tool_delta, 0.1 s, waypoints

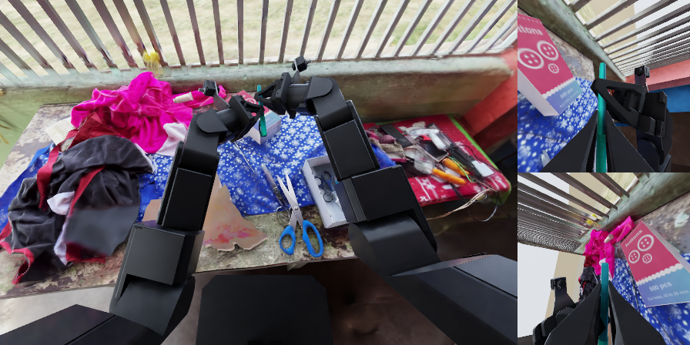R 1 371 440, -85 34 40, 45 87 21, 9. L 0 374 396, 67 29 68, 48 -87 -10, 10. Base. Camera 718, 0 86 50, 100 0 0

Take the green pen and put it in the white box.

R500500500499501501493 L500500500500500500496 B500500500
